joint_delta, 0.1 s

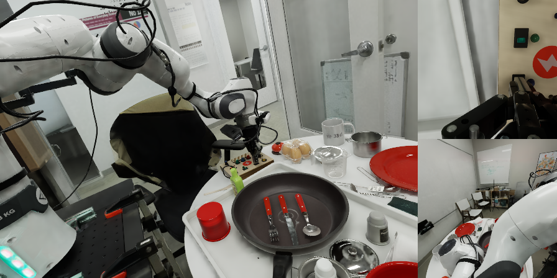R joints 33 81 -18 -60 28 136 16, 667 261 49, -3 0 -100, 11 99 0, 0. Camera 240 -477 510, 31 89 -35, 87 -41 -28

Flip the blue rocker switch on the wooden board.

R497512501515500500500500
